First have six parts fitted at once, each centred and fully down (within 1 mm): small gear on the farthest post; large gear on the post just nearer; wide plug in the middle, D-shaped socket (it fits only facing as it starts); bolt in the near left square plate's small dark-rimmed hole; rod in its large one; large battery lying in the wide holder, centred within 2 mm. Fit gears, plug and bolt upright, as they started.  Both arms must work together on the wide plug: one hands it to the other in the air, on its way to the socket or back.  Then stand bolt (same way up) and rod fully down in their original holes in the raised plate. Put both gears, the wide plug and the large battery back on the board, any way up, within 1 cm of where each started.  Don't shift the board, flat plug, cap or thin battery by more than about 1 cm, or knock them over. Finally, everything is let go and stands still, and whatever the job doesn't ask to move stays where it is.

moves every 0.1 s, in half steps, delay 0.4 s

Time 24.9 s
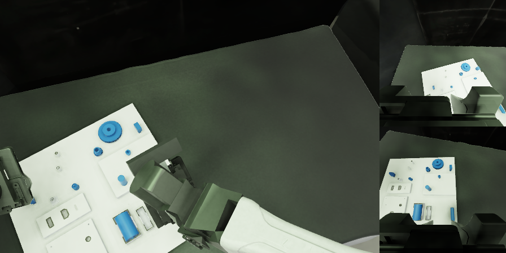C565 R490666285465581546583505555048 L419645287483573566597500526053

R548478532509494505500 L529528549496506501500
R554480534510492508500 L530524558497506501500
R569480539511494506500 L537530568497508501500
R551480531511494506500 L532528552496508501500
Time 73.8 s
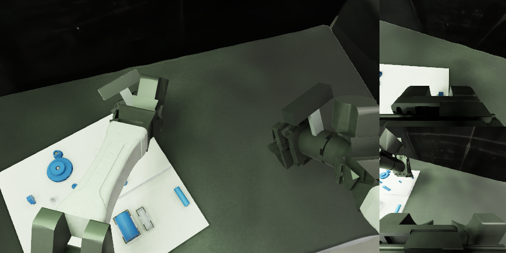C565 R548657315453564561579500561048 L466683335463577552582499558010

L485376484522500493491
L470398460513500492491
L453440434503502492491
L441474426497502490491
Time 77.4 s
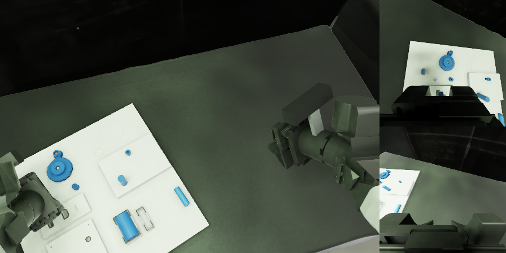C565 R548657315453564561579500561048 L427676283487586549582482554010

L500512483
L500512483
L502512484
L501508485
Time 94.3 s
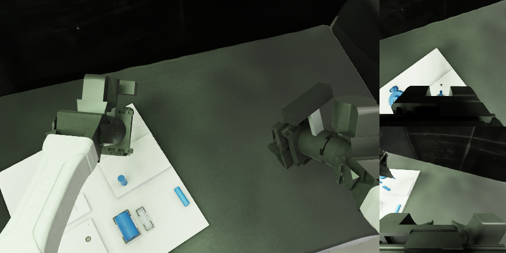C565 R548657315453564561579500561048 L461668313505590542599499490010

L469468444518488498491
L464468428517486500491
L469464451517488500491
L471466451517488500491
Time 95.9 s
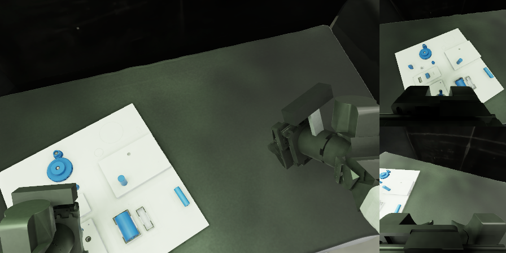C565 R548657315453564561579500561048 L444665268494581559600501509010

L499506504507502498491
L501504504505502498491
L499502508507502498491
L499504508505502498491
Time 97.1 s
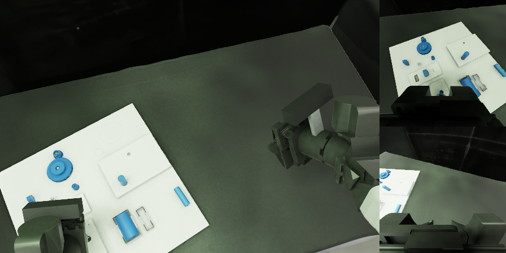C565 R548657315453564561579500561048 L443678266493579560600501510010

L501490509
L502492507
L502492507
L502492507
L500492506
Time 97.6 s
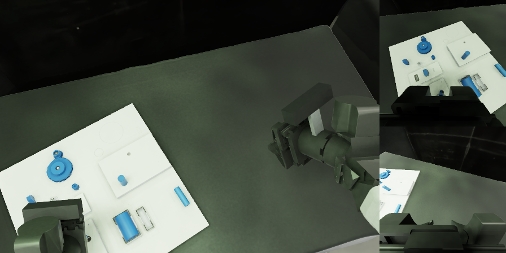C565 R548657315453564561579500561048 L443678266493579560600501510010

L500492506
L500492506
L500492506
L500492506
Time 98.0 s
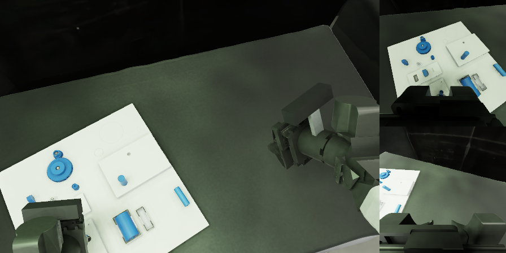C565 R548657315453564561579500561048 L443678266495579561600500509010

L500492506
L498492506
L498492506
L499494504
L499496502
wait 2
L500502500
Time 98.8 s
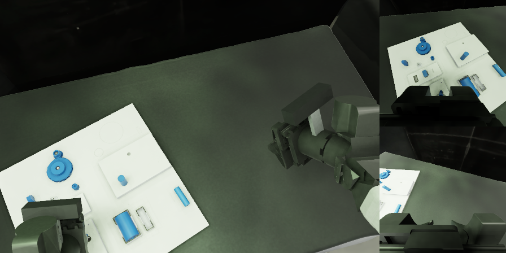C565 R548657315453564561579500561048 L443677267495579561600500509010

L503506497496500499491
L501510496
L502514494494500498491
L503518492492500497491
L503520492491500497491
L503522492491500497491
L503522492490500499491
L503516491492500499491
L503512491494500498491
L503510492
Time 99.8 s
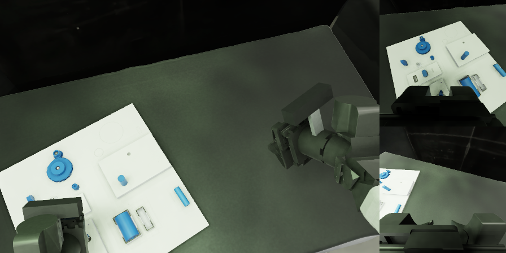C565 R548657315453564561579500561048 L443679266495580560600500509010

L503510492
L503510492
L503510492
L503510492
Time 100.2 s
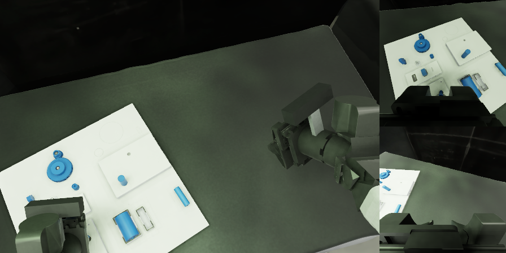C565 R548657315453564561579500561048 L443680266495581558600500509010

L503510492
L503508492
L501508492
L500506494
L500506494
L500504494
L499504496
L499504496
L499504497
L501504498
L501502496
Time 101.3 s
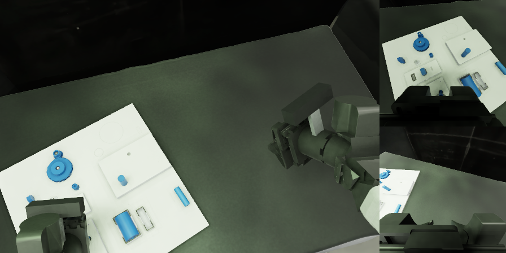C565 R548657315453564561579500561048 L444681265496582557600499508010

L501504496
L501504496
L501504498
L501502498
L501502498
L501502498
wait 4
L500504500496500501491
L500508500492500499491
L499508504482500498491
L498506506473500499491
L499506508467500499491
L499508508466500501491
L497508508472500501491
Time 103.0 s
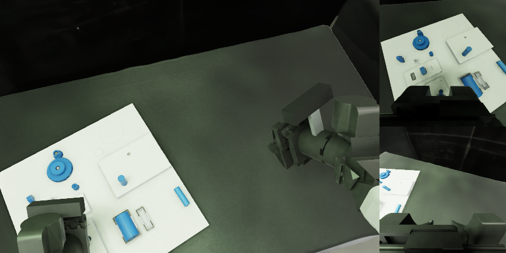C565 R548657315453564561579500561048 L444681265496584554600499509010

L497508508478500501491
L497504508485500501491
L497500508489500502491
L497496508495500502491
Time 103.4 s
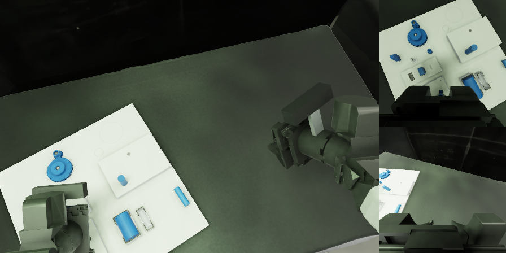C565 R548657315453564561579500561048 L444682266498592539600499509010

L497496508
L498496506
L498496506
L498496506
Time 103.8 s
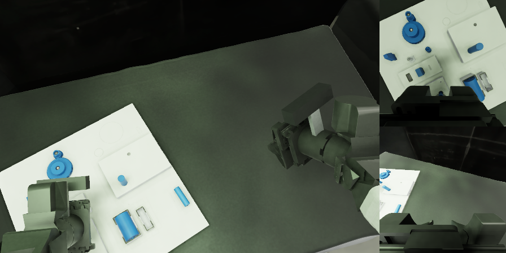C565 R548657315453564561579500561048 L444683266499595531600498509010

L498496506
L498496506
L498496506
L498498506
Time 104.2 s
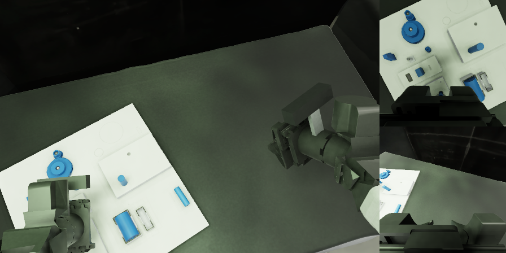C565 R548657315453564561579500561048 L444683266499595530600498509010

L498498506
L498498506
L498498506
L499498504
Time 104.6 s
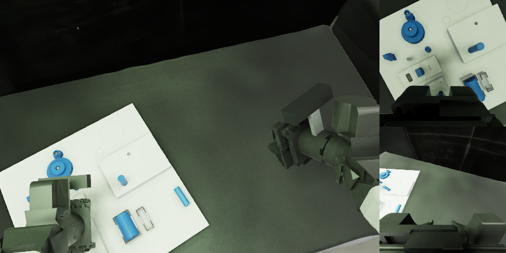C565 R548657315453564561579500561048 L444683266498596529600499509010

L499498504
L499498504
L499498504
L499498504
L499498504
L499498504
L499498504
L499498504
L499498504
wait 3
L499498502500500500514
L499498502500500500514
L499498502500500500513
L501502496
L503504492
L503504492
L503504492
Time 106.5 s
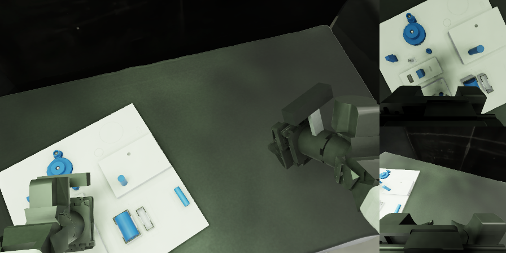C565 R548657315453564561579500561048 L443683267497595530600500509024

L503494492503500499500
L504484495506500500500
L503468497511500500500
L503454499517500500500
L503444499521500501500
L503442497521500501500
L511440506513504500500
L520438520504506499500
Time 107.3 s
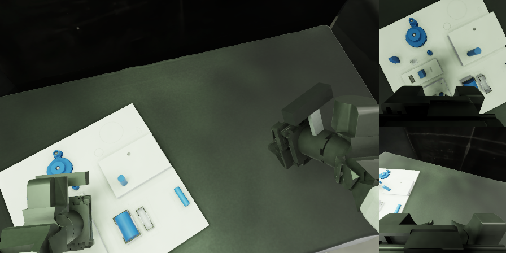C565 R548657315453564561579500561048 L443680268497594533600500509023

L533452550500510500516
L543468575500514500516
L544494567494512500506
L544502560490512499500
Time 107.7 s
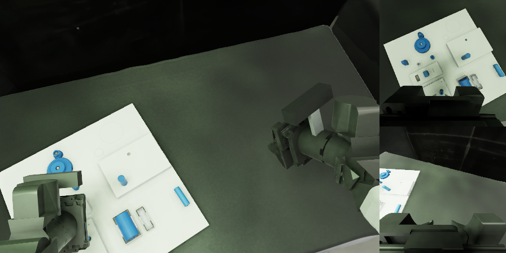C565 R548657315453564561579500561048 L443672268496591541600500509023

L544498562492510499500
L542494566494510500500
L529496542496508499500
L525502532496506499500
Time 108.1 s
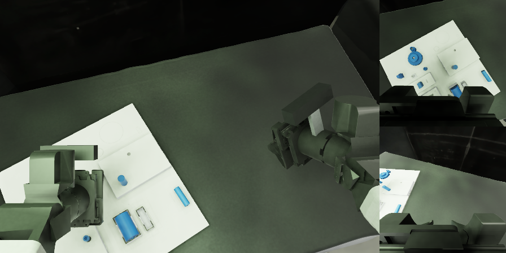C565 R548657315453564561579500561048 L450667280500592540600500501039

L524506528496506501500
L527506531496506499500
L527508525496506499500
L521506518496506499500
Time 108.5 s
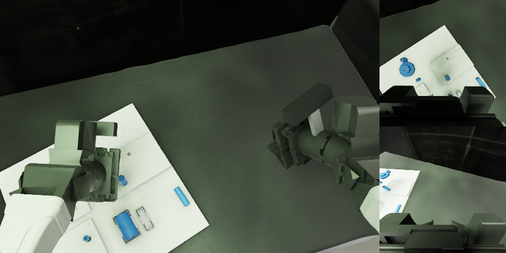C565 R548657315453564561579500561048 L455667290502593537600500495039

L518504515496504499500
L516506510496504499500
L514510507
L515512505
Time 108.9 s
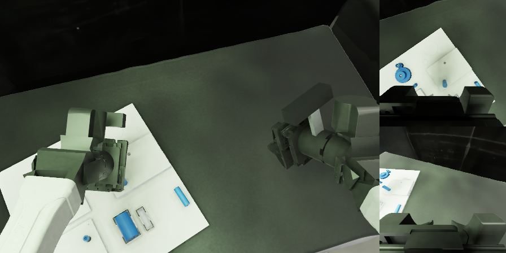C565 R548657315453564561579500561048 L458668295503593536600500493039

L516514508496504499500
L516510508
L514504507
L511500504
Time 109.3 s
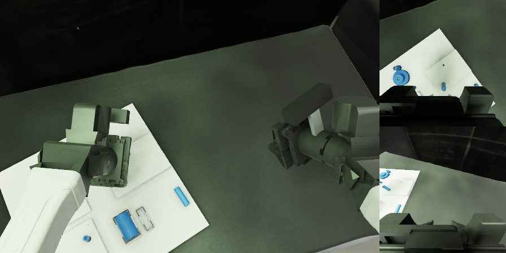C565 R548657315453564561579500561048 L459670297503594534600500492039

L511498504
L509498503
L509498503
L509500503
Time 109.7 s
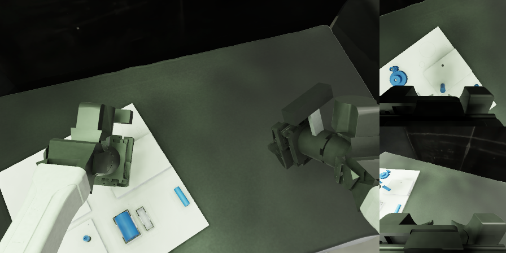C565 R548657315453564561579500561048 L459671297503594533600500491039

L506502500
L504502499
hold
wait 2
L501516498
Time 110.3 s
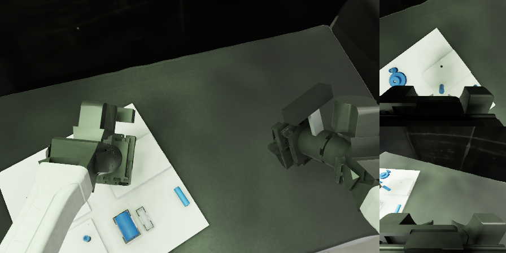C565 R548657315453564561579500561048 L460671298503594533600500490039

L503530499
L501532498
L500542487
L500548481492502499500
L499548478492502499500
L499546478492502499500
L499538480494502500500
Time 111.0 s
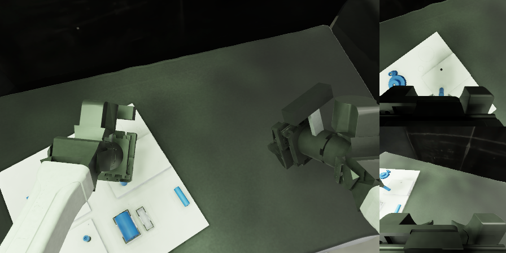C565 R548657315453564561579500561048 L461672301503593537600500490039

L498538482494502500500
L498538482494502500500
L497542480492500499500
L497536478492500499500
